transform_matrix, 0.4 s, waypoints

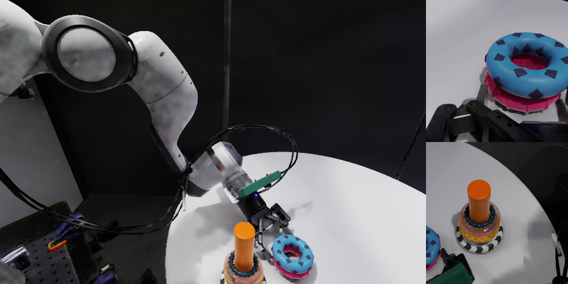R 568 -348 18, -13 -90 -42, -99 15 0, 88. Camera 196 -486 533, 60 65 -47, 73 -69 -1
matrix: -0.061 -0.989 -0.135 0.568 -0.419 0.148 -0.896 -0.348 0.906 0.001 -0.424 0.018; gripper: 0.088

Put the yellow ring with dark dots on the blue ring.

matrix: -0.063 -0.989 -0.135 0.571 -0.420 0.149 -0.895 -0.296 0.906 0.000 -0.424 0.043
